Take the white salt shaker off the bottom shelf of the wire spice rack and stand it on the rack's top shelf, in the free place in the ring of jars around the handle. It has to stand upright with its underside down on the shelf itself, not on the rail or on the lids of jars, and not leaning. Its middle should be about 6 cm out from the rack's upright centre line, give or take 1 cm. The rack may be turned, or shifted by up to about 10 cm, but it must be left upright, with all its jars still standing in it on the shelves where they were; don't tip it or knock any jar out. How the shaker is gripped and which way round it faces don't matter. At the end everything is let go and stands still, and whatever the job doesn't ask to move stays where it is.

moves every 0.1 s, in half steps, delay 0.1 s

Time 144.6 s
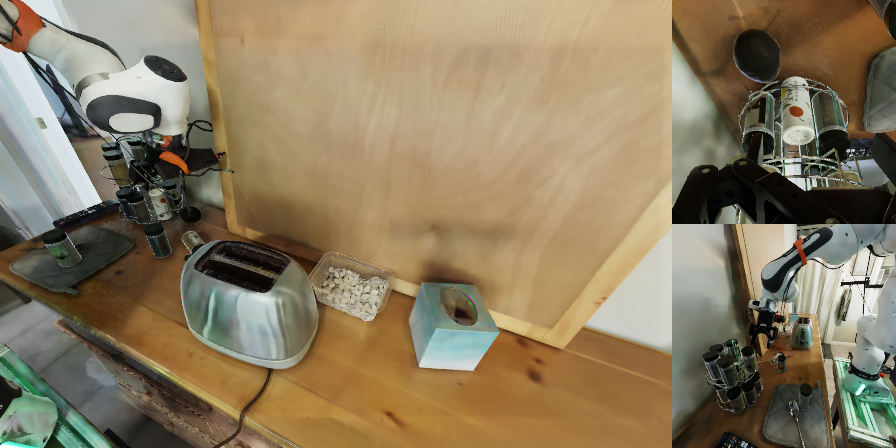C535 R384593423457586529443499418087e366490304

R502524510507498507500
R502522510507498507500
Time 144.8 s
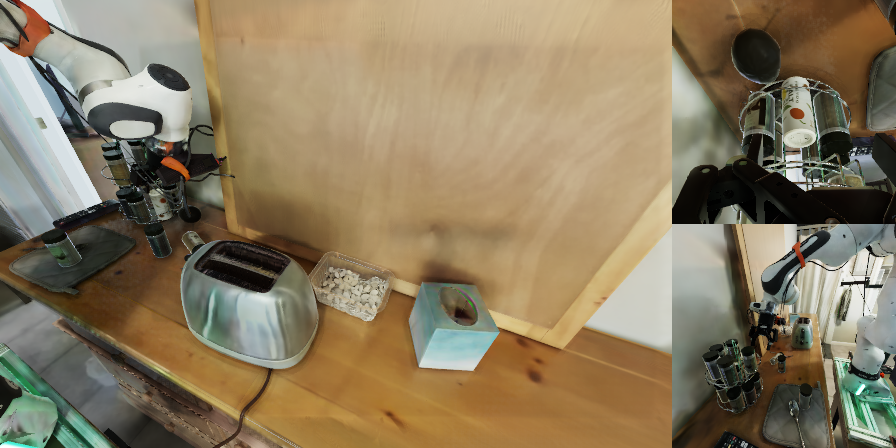C535 R384595423456585530442499419087e366490304

R502522510507496507500
R502522510507496505500
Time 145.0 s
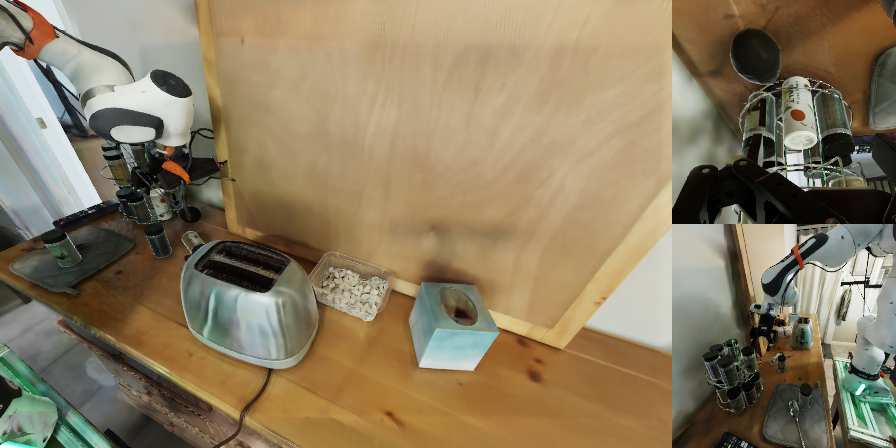C535 R384596423455584531442499419087e367490305

R501516508505496503500
R501510508504496501500
